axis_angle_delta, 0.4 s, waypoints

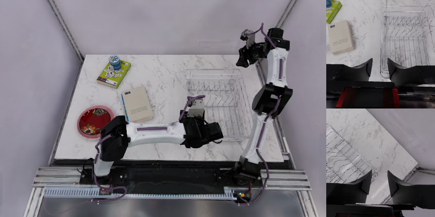R 569 -371 169, 56 50 -66, 70 -71 5, 47. L 219 -82 159, 87 2 -49, 1 -100 -2, 49. Camera -172 16 928, 51 2 -86, 1 -100 -2

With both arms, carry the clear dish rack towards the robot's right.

right position: -1.4 0.0 -1.1; rotation: 0.41 0.89 0.21 4.1; gripper: 4.8
left position: 0.0 0.0 0.0; gripper: 4.9
